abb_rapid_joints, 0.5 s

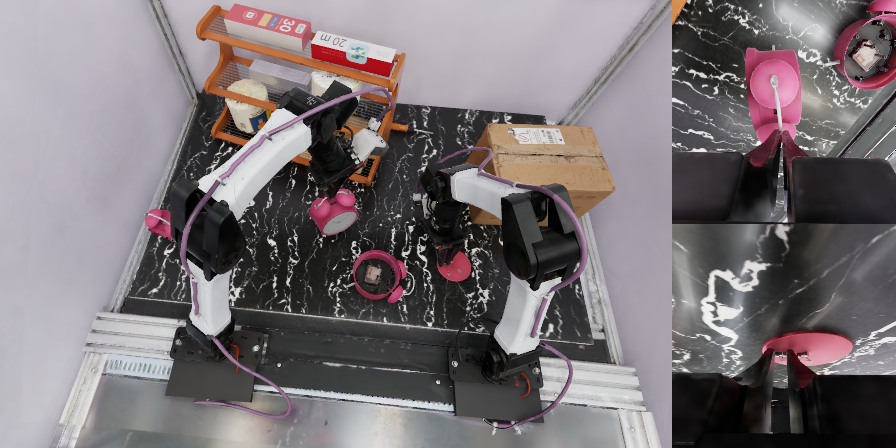R joints 21 116 72 -59 0 0, 250 -210 15, -20 -8 -98, 36 -93 1, 10. L joints -32 112 111 -76 16 27, 317 74 191, 4 -36 -93, -88 -46 13, 3. Camera -114 46 882, 45 2 -89, 7 -100 1
T_ROB_R: MoveAbsJ [21.1,116.1,72.5,-59.3,0.4,0.0], vmax, fine, tool0;
T_ROB_R: g_MoveTo 9.6;
T_ROB_L: MoveAbsJ [-31.8,112.4,111.3,-75.7,16.3,27.4], vmax, fine, tool0;
T_ROB_L: g_MoveTo 3.4;

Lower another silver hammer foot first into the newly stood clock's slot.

T_ROB_R: g_MoveTo 2.1;
T_ROB_L: MoveAbsJ [-29.4,117.8,116.6,-74.7,16.8,5.1], vmax, fine, tool0;
T_ROB_L: g_MoveTo 0.0;
